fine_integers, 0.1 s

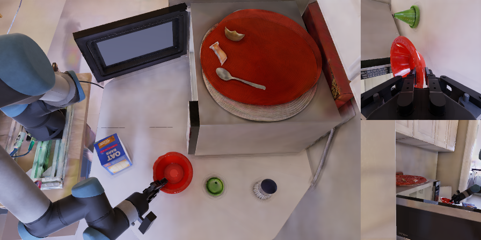R 467 -283 61, 64 58 -51, -39 -34 -86, 16. Camera 515 -454 925, 4 44 -90, 100 -8 1
46671,-28289,6111,-19585,8817,-4861,1649

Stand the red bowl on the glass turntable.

44028,-25670,11024,-19643,8874,-4979,1671
